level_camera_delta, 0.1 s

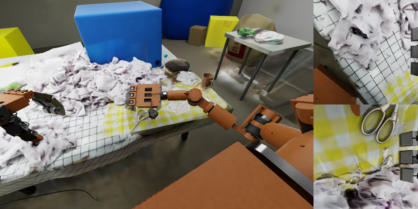R -69 571 559, 25 90 35, 54 17 -82, 82, tips -131 -42 140, -185 -135 129, -163 -166 126, -137 -191 113. L -460 423 316, 16 94 -31, -49 35 80, 110, tips -132 41 141, -203 167 114, -177 196 110, -148 221 102. Base. Head -29 43. Camera 611, -1 68 73, 100 2 0

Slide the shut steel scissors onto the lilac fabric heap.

R500509499500500500499 L500500500500500500499t500500500i499501500m500500500r500500500 E501500
